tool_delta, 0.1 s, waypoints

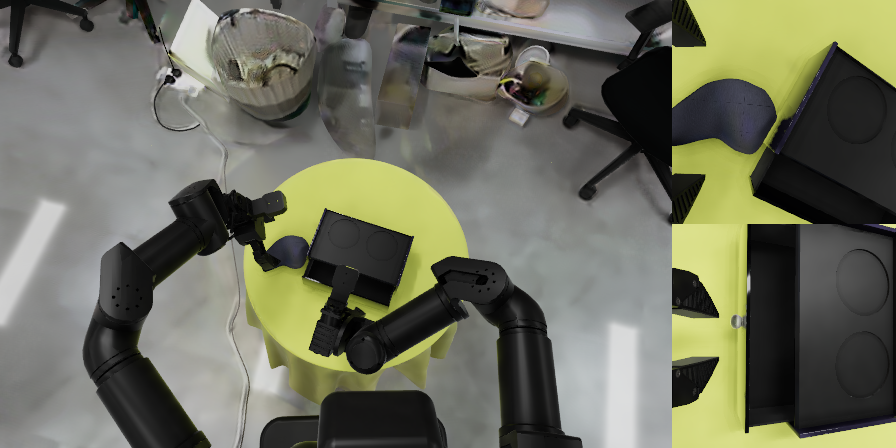R 19 1211 296, 12 92 38, 95 1 -32, 38. L -161 1192 464, 31 95 6, 17 1 -99, 108. Camera 1279, 0 92 40, 100 1 0

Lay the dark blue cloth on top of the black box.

R505522480500500500501 L494500519498499505500
